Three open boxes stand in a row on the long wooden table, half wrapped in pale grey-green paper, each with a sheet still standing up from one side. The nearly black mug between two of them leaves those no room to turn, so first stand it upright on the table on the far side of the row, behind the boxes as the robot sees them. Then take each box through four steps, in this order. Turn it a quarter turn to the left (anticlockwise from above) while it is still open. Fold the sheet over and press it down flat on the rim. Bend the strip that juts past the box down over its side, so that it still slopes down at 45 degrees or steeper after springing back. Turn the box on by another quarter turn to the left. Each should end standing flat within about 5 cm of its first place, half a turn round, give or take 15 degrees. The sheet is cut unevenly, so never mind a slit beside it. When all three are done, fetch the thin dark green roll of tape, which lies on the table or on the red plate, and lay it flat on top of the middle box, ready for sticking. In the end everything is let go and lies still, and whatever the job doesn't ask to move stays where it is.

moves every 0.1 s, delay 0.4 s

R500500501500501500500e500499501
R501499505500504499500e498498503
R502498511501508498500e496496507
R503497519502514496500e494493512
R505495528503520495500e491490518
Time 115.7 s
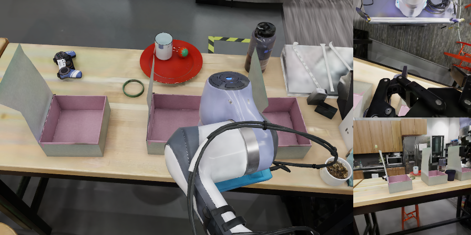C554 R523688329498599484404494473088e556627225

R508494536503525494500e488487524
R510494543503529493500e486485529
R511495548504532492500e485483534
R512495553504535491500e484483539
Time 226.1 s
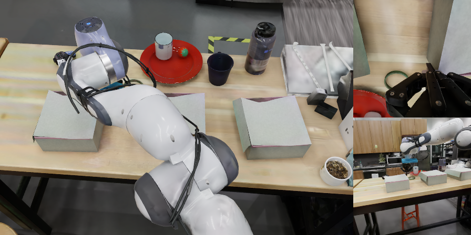C554 R442718430495599512400495500000e508649319

R507492493497500500510
R507500494497500500500
R507501494497500500500
R507501494
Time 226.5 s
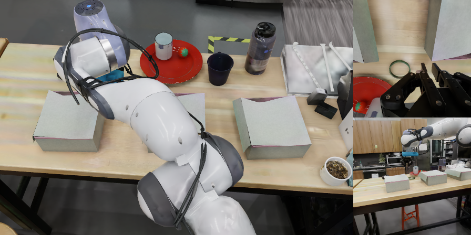C554 R444705431493599514400493500020e510646318

R505500495
R503500495
R501499496
R500498496
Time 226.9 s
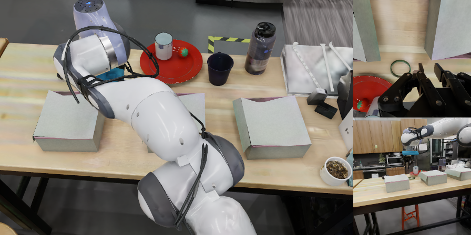C554 R444702430493599514400493500030e510646317

R501498497
R501498498
R501499498
hold
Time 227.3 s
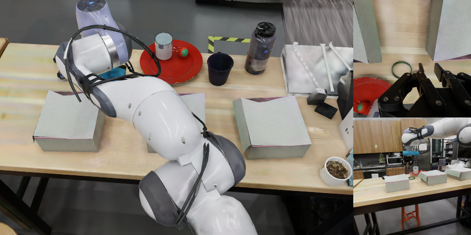C554 R445703430493599512400493501030e511646318

hold
hold
hold
hold
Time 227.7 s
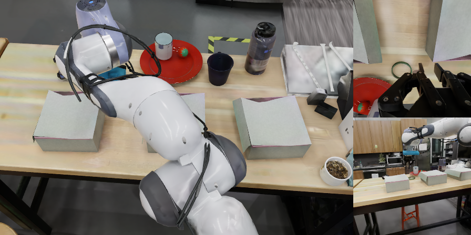C554 R445702429493599512400493500030e511645317

hold
R500500502501499500500e500501501
R501502504501496500500e500502502
R503504506501492499500e501503504
R506507510501487499500e502505506
R508511513501482499500e502507508
R509514517502478499500e503509510
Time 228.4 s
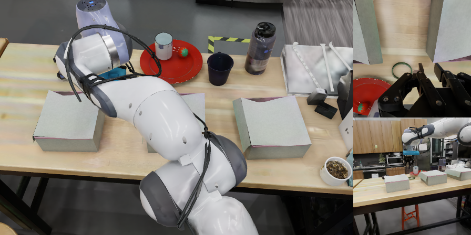C554 R445703428493599511400493500030e511645317

R509518519502475500500e503511512
R508520522503473500500e503513513
R509521524503471500500e503514514
R509521524504470500500e503515515
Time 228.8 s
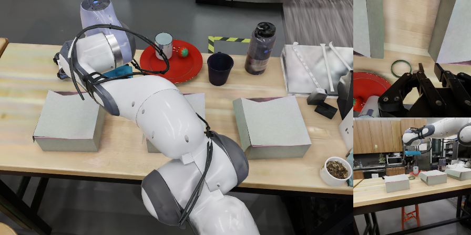C554 R447703429493599511401494488030e512645318

R509520525504470500500e503515515
R508519525505471501500e504516515
R508518524505472501500e503516515
R507517523505474501500e503516514
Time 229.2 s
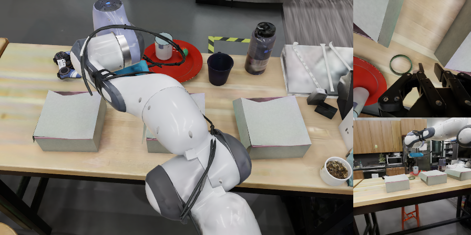C554 R453709434491599509409495458030e514647321

R506515521505477501500e503515513
R504514520504480501500e502515512
R502511517504484501500e501514511
R499508515503489501500e499513510
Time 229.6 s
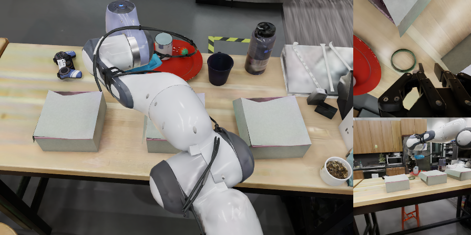C554 R457714438488599508426497433030e516649323

R496505514503494501500e498512508
R495503512503497501500
R494502512503499501500
R495503512
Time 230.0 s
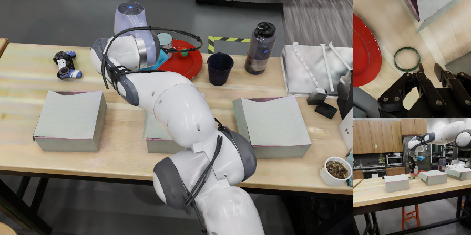C554 R460717441486599508441498419030e517650325

R496503511
R496503510
R497502507
R498501505
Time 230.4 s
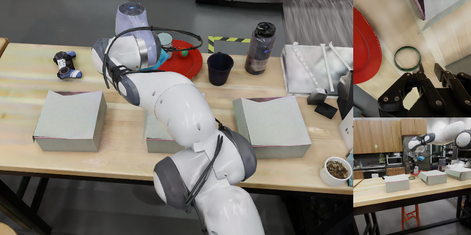C554 R460717442486599508444499417030e517651326

R499500502
hold
hold
hold
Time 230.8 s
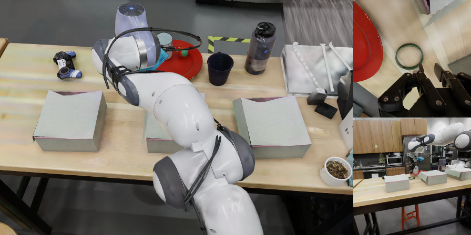C554 R459718444485598510444500417030e517652327

hold
hold
hold
hold
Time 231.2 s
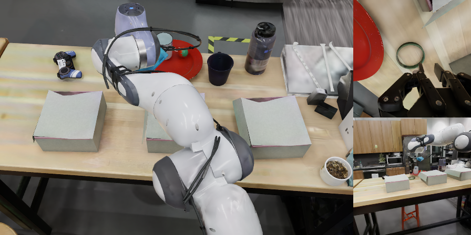C554 R459718445485598510444500417030e517653327

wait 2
R498513500
R495526502
R493535504
R492540505
R492536505
R494531505
R495525504
R495521503
R496514502
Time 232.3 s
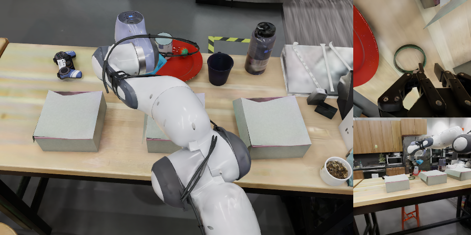C554 R458727445485598510444500417030e516656328

R497508501
R498503501500500500470
R498501501500500500470
R499501501500500500472
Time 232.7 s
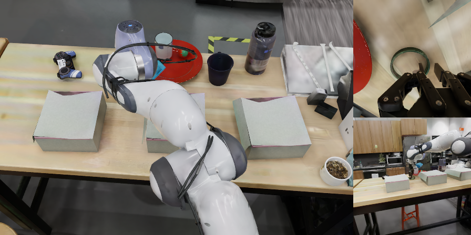C554 R456735446485598510444500417030e515659330

R498501501500500500482
R499501501500500500491
R499501501500500500493
R499501501500500500493
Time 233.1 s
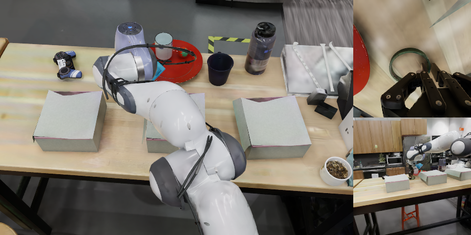C554 R456736446485598510444500417013e514660330

R499501501500500500493
hold
hold
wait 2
R501487499
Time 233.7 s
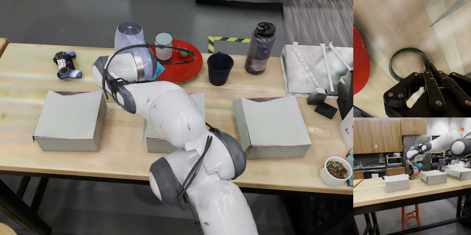C554 R456736447485598510444500417007e514660330

R501473498
R503459497
R504450496
R506446494
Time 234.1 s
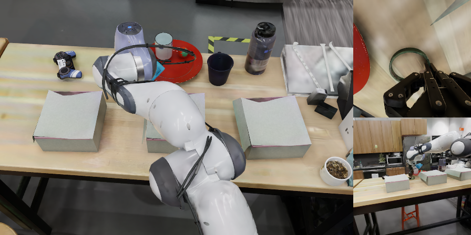C554 R456736447485598510444500417007e514660330

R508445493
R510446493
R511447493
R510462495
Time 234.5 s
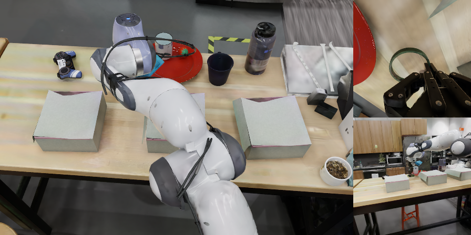C554 R455727447485598510445500416007e514660330

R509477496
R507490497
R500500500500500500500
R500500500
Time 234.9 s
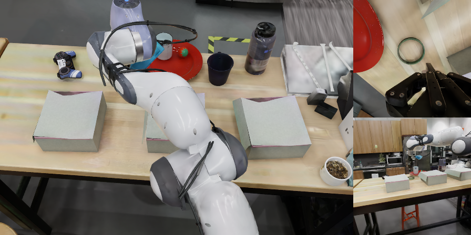C554 R456713446484598510446500416000e515658330

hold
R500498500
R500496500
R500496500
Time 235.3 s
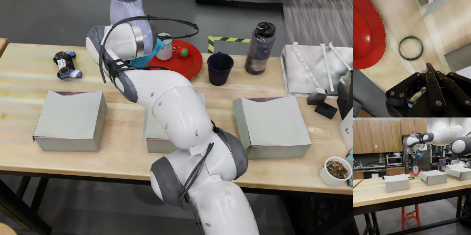C554 R456709446484598510446500416000e515658330

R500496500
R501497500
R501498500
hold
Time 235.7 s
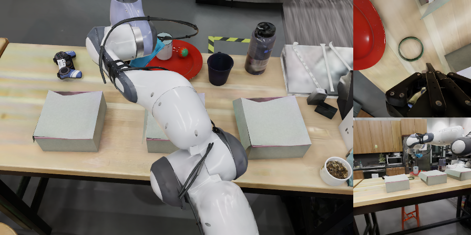C554 R456709446484598510446500416000e515659330

hold
hold
R502514498500501499530
R502528497499502499530
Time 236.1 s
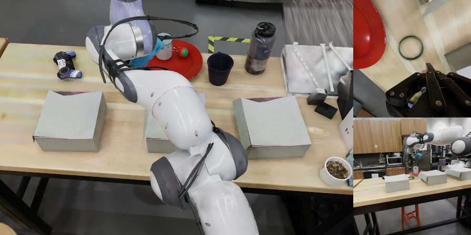C554 R456709446484598510446500416000e515659330

R501541497499502499528
R501547496499502499519
R499546496500502499510
R497543497
R497537498
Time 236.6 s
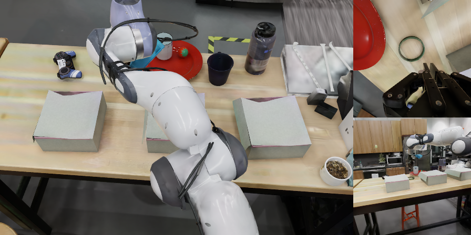C554 R456712447484598510446500416015e515659330

R497532499
R497528500
R498525501
R498517501
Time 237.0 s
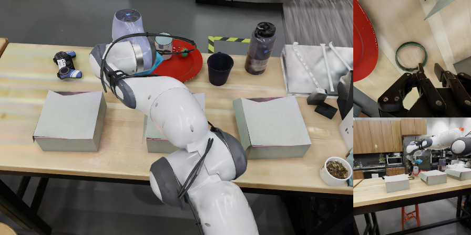C554 R455726447484598510445500416030e515659330

R499511501
R500505501500501500470
R500503500500501500470
R500503500500501500472
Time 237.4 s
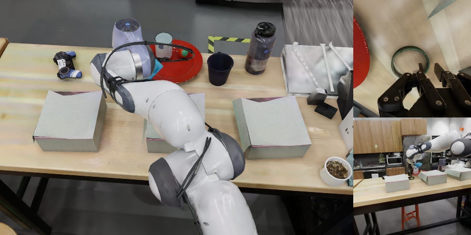C554 R454734447485598510445500416030e514660330

R500503500500501500482
R500503500500501500491
R500503500500501500494
R500503500500501500494
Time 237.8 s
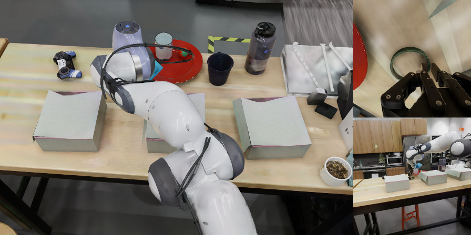C554 R454735447485598510445500416013e514661331

R500503500500501500494
R500503500
R500502499
R500502499
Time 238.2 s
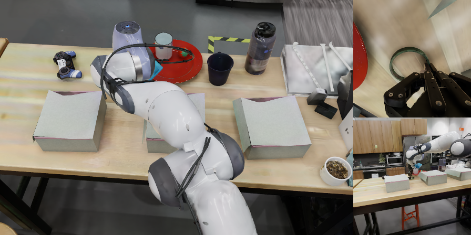C554 R454735447485598510445500417006e514661331

R500502499
R501488499
R502474498
R503460497
R504446497
R506438495
R507436494
R508438494
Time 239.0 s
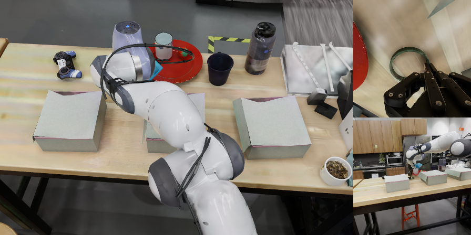C554 R454734447484598511444500417006e514660331

R510440495
R509456497
R509471499
R507484499
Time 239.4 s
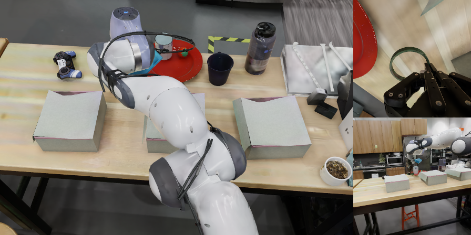C554 R454720446484598511444500417006e514658329

R507490499
R506491500
R505491501
R504493502
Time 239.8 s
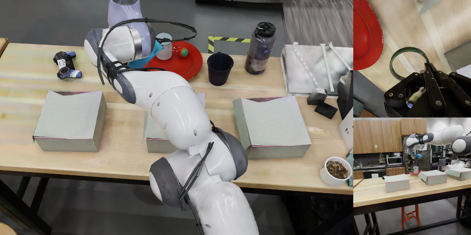C554 R454710446484598511444500417006e515658329

R502497502
hold
hold
hold
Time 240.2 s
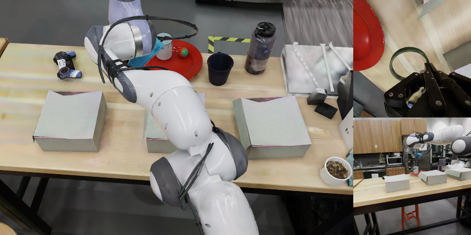C554 R456708445484598510444499417006e515658330

hold
hold
hold
hold
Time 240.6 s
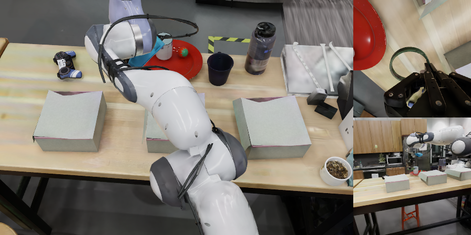C554 R456707446485598510444500417006e515659330

R509495489
R518492478
R527488468
R534485459
R538485452
R539487449
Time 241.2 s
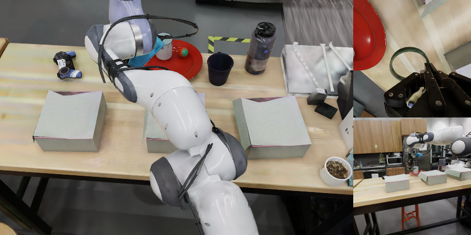C554 R456707446485598510444500417006e515657329

R539489447500497500494
R538491447500497500494
R537492447500497501494
R536493448501497501494
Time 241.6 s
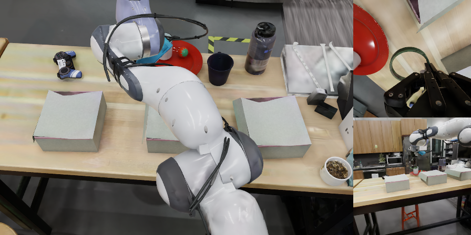C554 R464703439486598511442500418006e520644321

R536495449501497502494
R535496450501497502494
R535498450501497502494
R534500451502497503494
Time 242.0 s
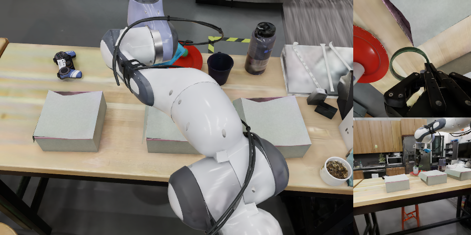C554 R473699429487599510442500418006e525633311

R533505451502497503494
R532509451502497503494
R528516455502497503494
R525521459502498503494
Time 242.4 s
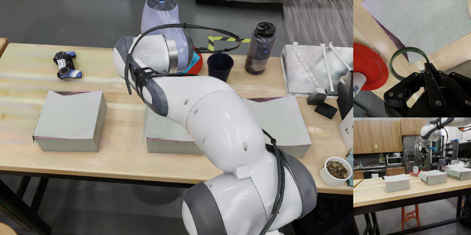C554 R485697417488599509442500418006e532624297

R518525467502498503494
R512528474502498503494
R506526482502497503494
R503524487502497504494
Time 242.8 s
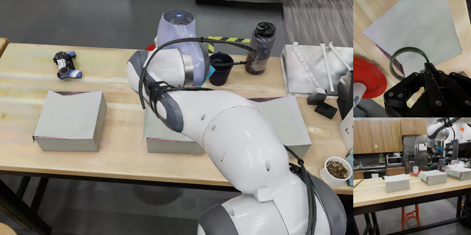C554 R494699406488599509443500418006e537620286

R501519491503498504494
R500515493503498503494
R500509494503498503494
R499504494502498503494
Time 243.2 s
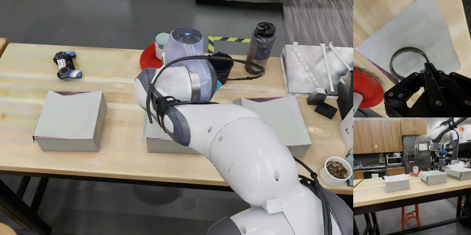C554 R498706400488599508443500418006e539618281

R499501495502498503524
R498500495502498503524
R498500495502498503523
R498500495502498503514
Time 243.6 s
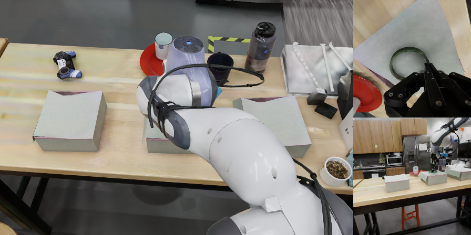C554 R499711399488599509443500418006e539618281

R499500495502498502505
R500500496
R501500497
hold
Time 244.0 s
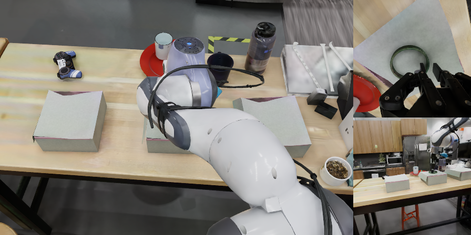C554 R498711399487599509443500418027e539618281

hold
hold
R498500502
R498500502
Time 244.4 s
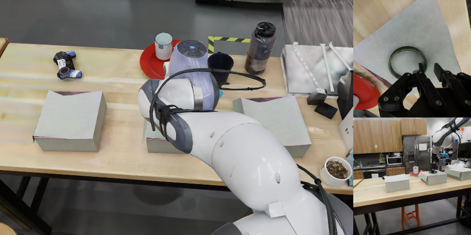C554 R499711398485598510444501417029e540618279

R501486500
R504472499
R506458497
R508450495
R509447493498500500540
R509448493498500499540
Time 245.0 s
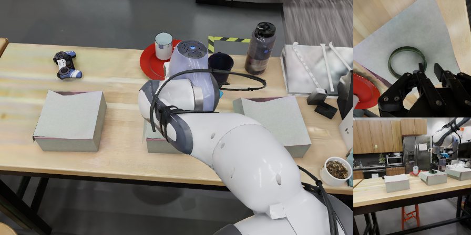C554 R499711398485598511444501417029e540618278

R510450494498500499540
R510451495498500498540
R509467497498500498538
R507481499498501498529
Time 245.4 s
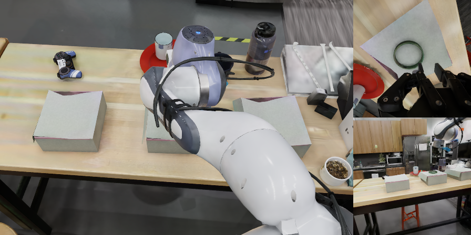C554 R500696397484598512444501417036e542617274

R506494500497501498520
R506499500497501497512
R506500500497501497500
R505500501497501498500
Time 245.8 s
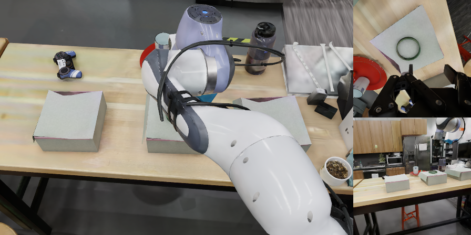C554 R501683395483598513445501417072e543617271

R505499503498501498500
R504500504
R501500503
hold
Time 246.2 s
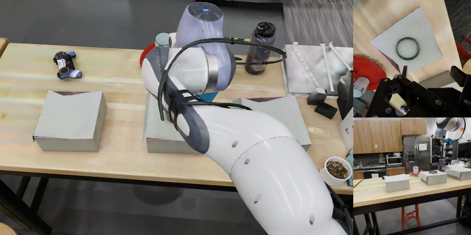C554 R502682395483598511445500416088e543617270

R498500500
R498500499
hold
hold
